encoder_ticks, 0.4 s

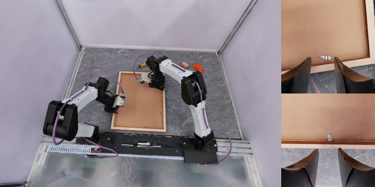R joints 35 132 109 -69 1 -55, 359 -86 51, -1 -2 -100, 100 0 -1, 34. L joints -10 76 38 -50 41 86, 175 184 63, -10 -66 -75, -99 14 1, 39. Camera -166 33 910, 48 2 -88, 6 -100 1
2448,3547,3293,1262,2057,1427,34,1929,2911,2484,1477,2519,3029,39

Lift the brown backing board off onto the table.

2454,3572,3287,1293,2056,1438,34,1930,2955,2448,1526,2516,3074,39
